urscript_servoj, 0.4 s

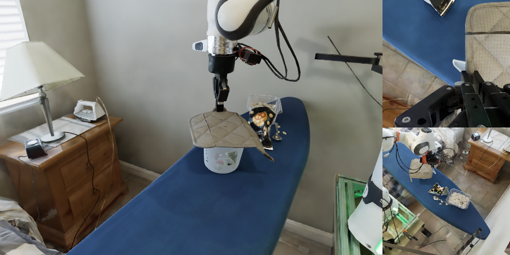R joints 13 -7 -28 -137 -5 131 -42, 465 -122 144, 0 0 -100, -53 85 0, 9. Camera 202 590 432, 41 -80 -43, -89 -45 -1
servoj([0.2318, -0.1301, -0.4810, -2.3907, -0.0925, 2.2814, -0.7351])
rq_move(229)

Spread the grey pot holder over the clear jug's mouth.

servoj([0.2318, -0.1329, -0.4810, -2.3908, -0.0925, 2.2774, -0.7351])
rq_move(162)
